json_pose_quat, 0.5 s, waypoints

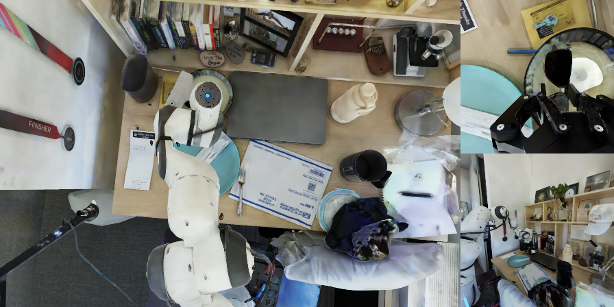R 642 260 67, 11 19 -98, 97 -23 7, 42. Camera 392 91 1285, 9 2 -100, 22 -97 0
{"arm": {"position": [0.642, 0.260, 0.067], "rotation": [0.040, -0.776, -0.621, -0.102], "gripper": 0.042}}

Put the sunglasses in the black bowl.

{"arm": {"position": [0.649, 0.258, 0.055], "rotation": [0.042, -0.781, -0.616, -0.098], "gripper": 0.002}}
